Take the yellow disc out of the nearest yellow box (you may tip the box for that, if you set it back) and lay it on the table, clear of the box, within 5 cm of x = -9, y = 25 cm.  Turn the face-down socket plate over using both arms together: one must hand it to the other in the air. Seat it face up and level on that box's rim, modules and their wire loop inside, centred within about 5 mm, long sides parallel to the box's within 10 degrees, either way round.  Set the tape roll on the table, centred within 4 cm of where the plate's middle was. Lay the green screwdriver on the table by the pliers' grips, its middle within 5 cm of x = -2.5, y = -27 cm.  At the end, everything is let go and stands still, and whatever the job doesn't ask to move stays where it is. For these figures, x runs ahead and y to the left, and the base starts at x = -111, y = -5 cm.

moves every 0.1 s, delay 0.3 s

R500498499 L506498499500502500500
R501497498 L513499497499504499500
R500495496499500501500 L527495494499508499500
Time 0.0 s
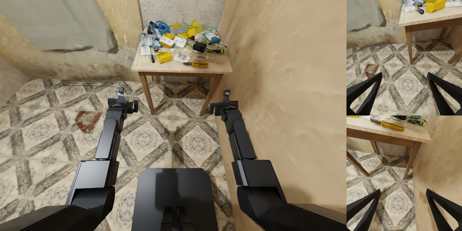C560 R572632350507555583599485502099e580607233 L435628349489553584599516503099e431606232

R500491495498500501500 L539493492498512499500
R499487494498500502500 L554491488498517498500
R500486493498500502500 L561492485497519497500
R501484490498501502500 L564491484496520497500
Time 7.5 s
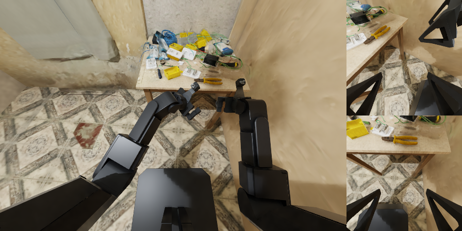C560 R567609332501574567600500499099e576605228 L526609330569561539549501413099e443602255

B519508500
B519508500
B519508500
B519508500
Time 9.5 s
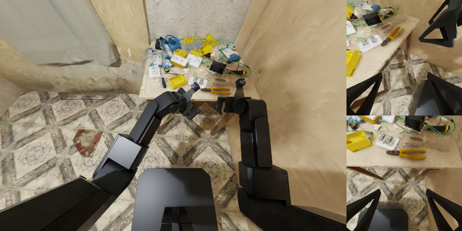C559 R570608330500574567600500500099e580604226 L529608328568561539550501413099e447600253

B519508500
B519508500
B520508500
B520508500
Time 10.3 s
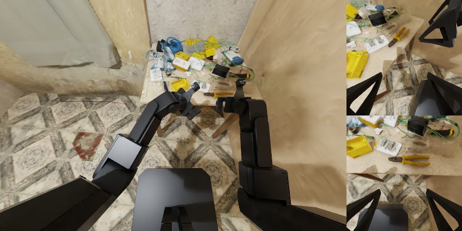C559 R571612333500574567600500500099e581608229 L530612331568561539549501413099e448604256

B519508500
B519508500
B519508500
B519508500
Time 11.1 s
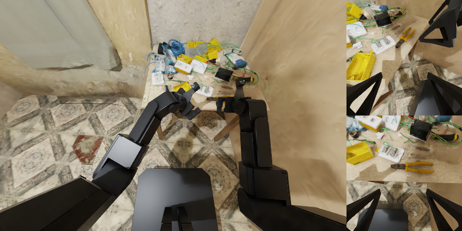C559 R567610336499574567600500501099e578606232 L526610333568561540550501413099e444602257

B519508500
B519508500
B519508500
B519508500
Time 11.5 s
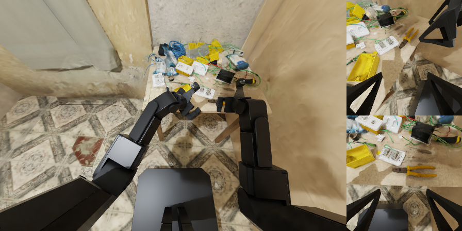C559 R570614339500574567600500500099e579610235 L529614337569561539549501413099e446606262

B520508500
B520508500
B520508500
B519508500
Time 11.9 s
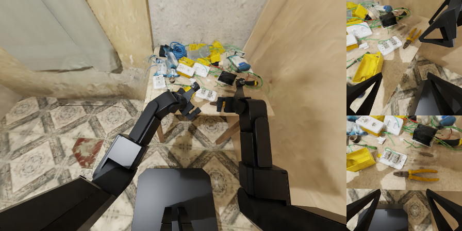C560 R570609334500574567600500500099e581605230 L530609332568561539549501413099e447601257

B519508500
B519508500
B519508500
B519508500
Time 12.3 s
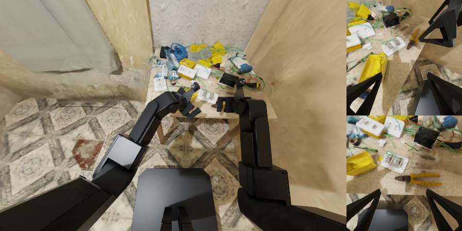C560 R569610334501574567600500499099e578607230 L528611332569561539549501413099e445603258

B519508500
B519508500
B519508500
B519508500
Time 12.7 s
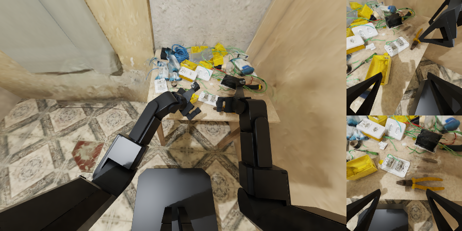C559 R570612335500574567600500500099e580608231 L529612333568561539549501413099e447604258

B519508500
B519508500
B519508500
B519507500
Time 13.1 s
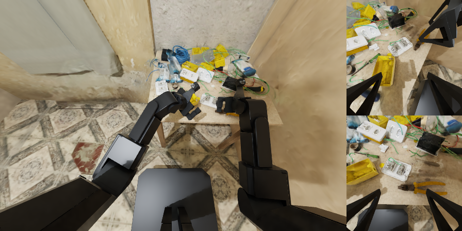C560 R568611335501574567600500500099e577608231 L527612333569561539549501413099e444604259

B519507500
B519508500
B519508501
B520508500
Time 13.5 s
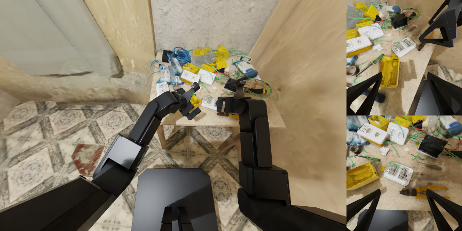C560 R568611334500574567600500500099e578608231 L527612332568561539550501413099e445604257

B520508500
B520508500
B519508500
B519508500
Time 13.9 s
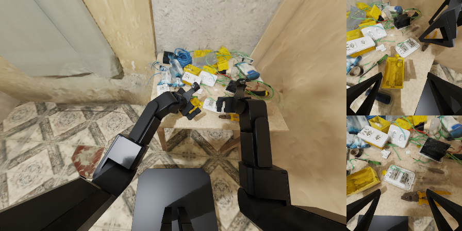C560 R568611332501574567600500499099e577607228 L527611330569561539549501413099e444603256

B514506500
B510505500
B505503500
hold
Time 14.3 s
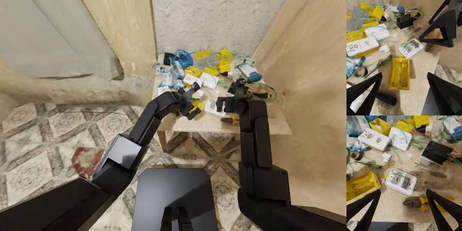C559 R569612336500574567600500500099e579609232 L528613334568561539549501413099e446605259

hold
hold
L499504500
L497508501500501500500
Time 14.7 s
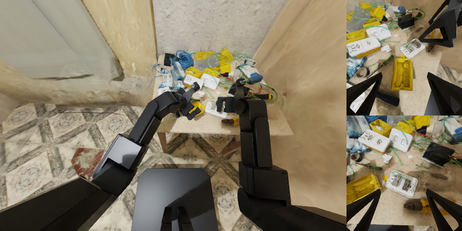C560 R571606332500574567600500500099e580602228 L530606330569561539549501413099e447598255

L495518502500502501500
L493525503
L494531502499501502500
L496533501
L497535499499502502500
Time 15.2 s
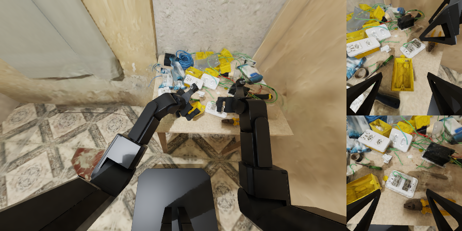C560 R571606332500574567600500500099e580602228 L529609331570560539548500412099e446598255

L498533498499501502500
L498528498498500503500
L500522497
L501515497
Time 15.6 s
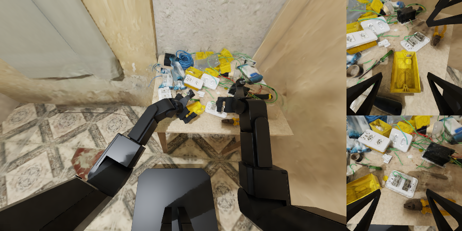C560 R571606332500574567600500500099e580602228 L528619332571559538547501412099e444598255

L501511497
L501507498
L501505498
L501504498
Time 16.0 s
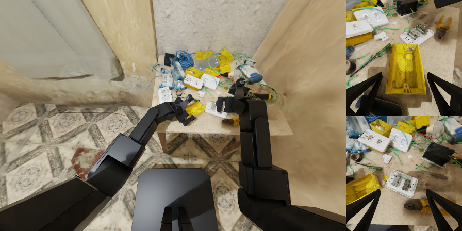C560 R571606332500574567600500500099e580602228 L528625332570561537547500412099e443597255

L501503498
L501503498
L501503498
L501502498
L501502498
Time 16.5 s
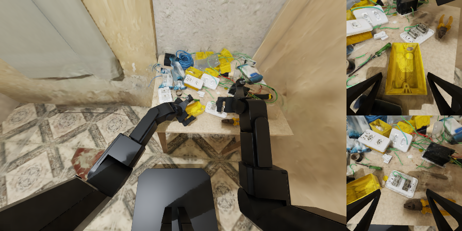C560 R571606332500574567600500500099e580602228 L528626332570561537547500412099e443597255

hold
hold
R500500500499500501460 L501500500500501500460
R500500500499500501460 L501499500501501500460
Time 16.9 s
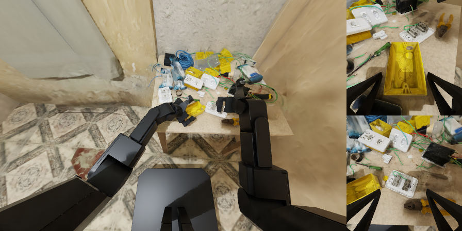C560 R571606332500574567600500500099e580602228 L528627331570561537547501412099e443597256

R501499501500500500460 L500500500500500500460
R501499501501500500470 L500499500500500500460
R501499500500500500486 L500498500500500499460
L500498500500500499460
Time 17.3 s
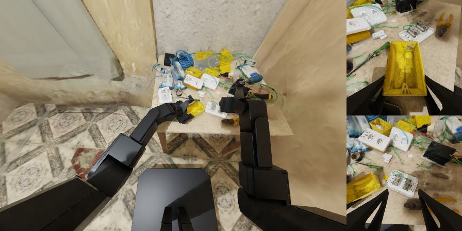C560 R570606332500575566600500500057e580602228 L528627331570561537546501411064e443597256

L500498501500500500460
hold
hold
L500495500
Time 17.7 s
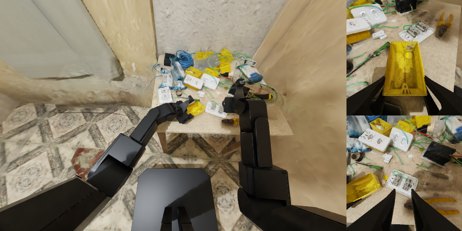C560 R570606332500575566600500500034e580602228 L528627331570561537546501411063e443597256

L500491500
L496481500502499501490
L492470500503498502490
L479461501508496505490
L466463498512494510490
L450474494516492516490
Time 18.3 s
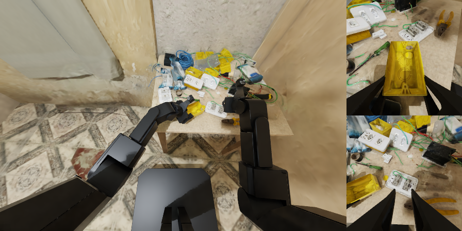C560 R571606332500575566600500500034e580602228 L527624331567564537546502411063e443597255

L443479492518492519490
L443484490518493522490
L448485490518495523490
L460489489517499523490
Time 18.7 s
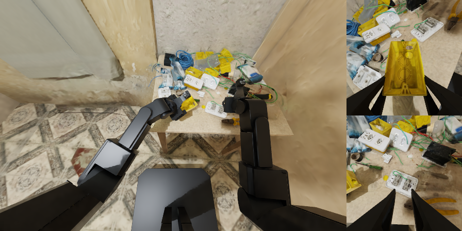C560 R571606332500575566600500500034e580602228 L512613331550568554552526418063e435597251

Re506498500 L465494489516501525490
R498500502500497498500e510497502 L468498490514502526490
R495501503500493495500 L471500490512503526490
R487502507500486493500 L472501490512504526490
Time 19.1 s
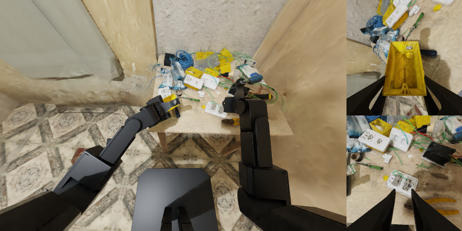C560 R571606332500575566600501500034e581602228 L490609330520564574541563434063e423595244

R482506509499480491500 L473501491512504526490
R482507512499476487500 L479503491512505524490
R480508514499473485500 L486505491511506523490
R476509515497471485500 L495509490509507520490
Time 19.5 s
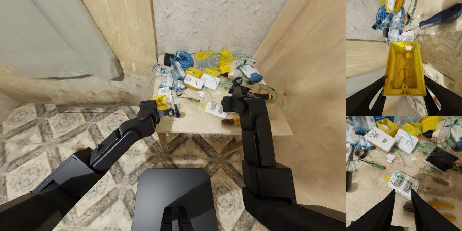C560 R568605334496574567599494513034e586600231 L476608329498551586510586449063e413590244

R476510515496471486500 L500511492509507517490
R475510517494472487500 L503512495509507516490
R474512518492473487500 L504512495508508516490
R471512520491472487500 L504509496508508514490
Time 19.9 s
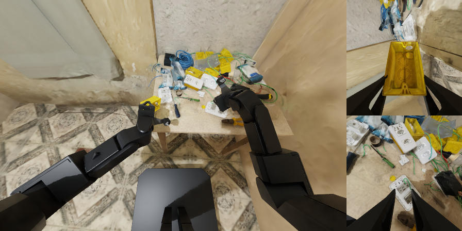C560 R559607339484577562582475551034e597593241 L472607326491533594479592466063e407586244

R471513519489472488500 L502503500508507513490
R476514518490476489500 L502501501508506513490
R479513517491480490500 L503499501508506512490
R481513509492485493500 L503501500508506512490
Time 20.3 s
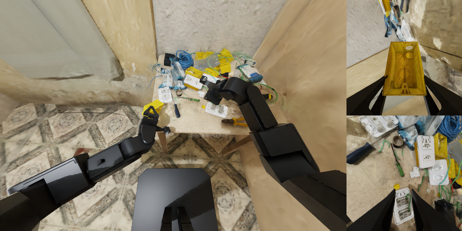C560 R546609346475585546548470582034e600584261 L474611324496519598458589481063e406585246

R484510505494491496500 L502500500508507512490
R493508500497496498500 L500501501507506511490
R495507498 L500500501506505510490
R496505497 L500500502504503507490
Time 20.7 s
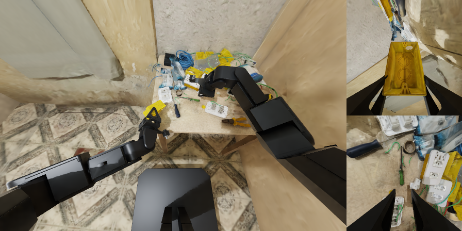C560 R540611353476592532521473594034e597574277 L476611323502508600443582495063e405584248

R496505497 L500499502503502505490
R497505497 L498499503502501503490
R497505497 L498499503
R497504498 L497498503
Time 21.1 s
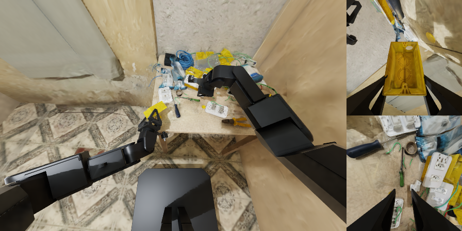C560 R539611353475592530520474595034e596573279 L477611322508502600435576504063e404582250

R497503498 L498498503
R498502499 L498499503
hold
hold
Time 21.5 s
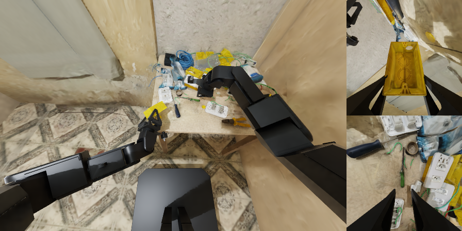C560 R538612353476592530519474595034e596573279 L477611322508501600434575505063e404582251

hold
hold
R500501501497500500500 L499498501498499496490
R500502502495500500500 L497498501496497493490
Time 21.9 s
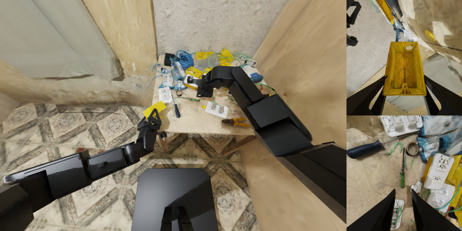C560 R538612353476592530519475595034e596573279 L476611323508501600434575505063e404582251

R499504505492500501500 L492497502490493483490
R498503509491500501500 L490493503486490475490
R500508511489501500500 L490489501484487469490
R500513509488501500500 L490490499481486465490
R501517507489501499500 L493490499480487463490
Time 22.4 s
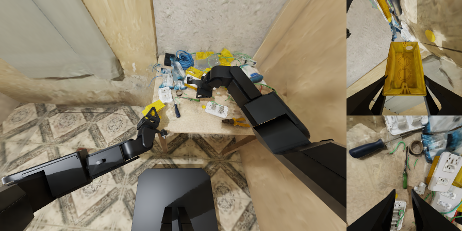C560 R538615353475595521518483597034e594572282 L474611325503510599445583493063e403582250

R501519506491501500500 L498489500481489462490
R501519504494501500500 L501493498481492462490
R503518502497501499500 L501497497481494462490
R503516500 L500501496480495463490
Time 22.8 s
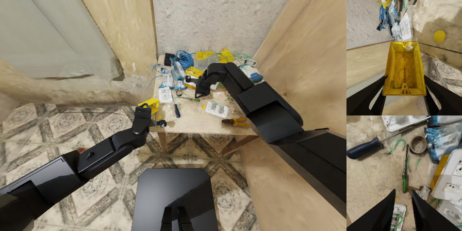C560 R537620355475597508518497598034e588567289 L468611326497540592492591460063e402583244

R501514500 L498503497480495464490
R500511501 L496506498479495464490e499502483
R499509501 L491511498478495466490
R500505502 L490513498480494470490
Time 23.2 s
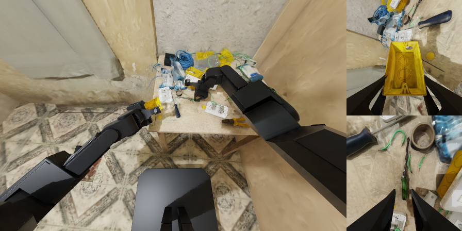C560 R538628356476597504519500598034e586566291 L471610326521561576540565436063e401583238

R501503503 L491513498482495475490
R500501503 L493512496486497481490
R500502502 L492511498491497489490
L495507496494498494490
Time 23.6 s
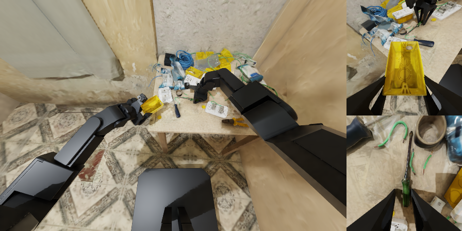C560 R537632355476597504518501598034e585565292 L471610325551563559563519425063e400583235

L497505497497498498490
L498502496
L499502496
R501501500 L499502496
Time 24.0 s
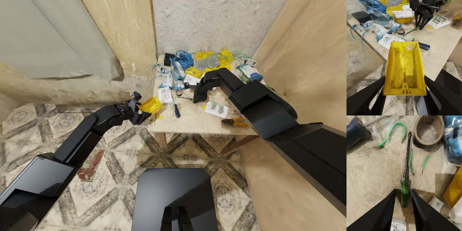C560 R537632356475597504518500598034e584565293 L470613325558561554566503425063e400583235

L500502496
L500502496
L501501497
hold
hold
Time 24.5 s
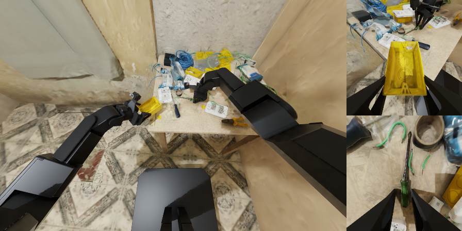C560 R537632356475597504518500598034e584565293 L470613325558561554567502425063e400583234

hold
R501501501500501500466
R501501501500501500466
R501501499499500500480
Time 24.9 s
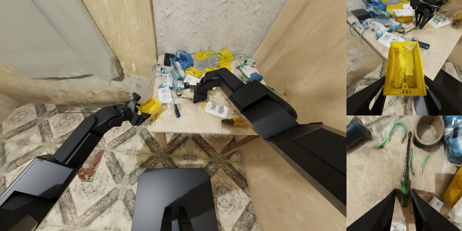C560 R537632356475597504518500598034e584565293 L469613324558561554567502426063e400583233

R501500499499500500487
R501501499500500500487
R501500500500500500487
R502496500
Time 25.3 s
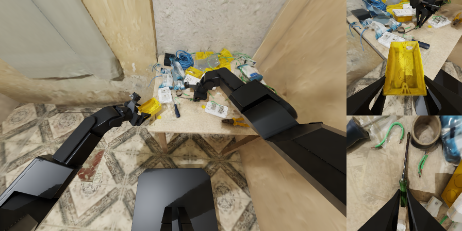C560 R537632357475597505519500598015e584565293 L469613324558561553567502426063e400583233

R505492500
R510479499504500500490
R515466500508501501490
R520458500514505503490
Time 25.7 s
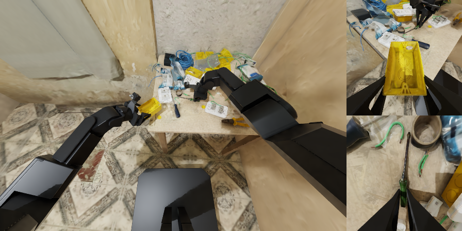C560 R537632356476597504519501598015e585565292 L469614324558562553567502426063e400583233

R522454499518508504490
R522460495519513507490
R522467494518519508490
R523478492514525510490 L501500500
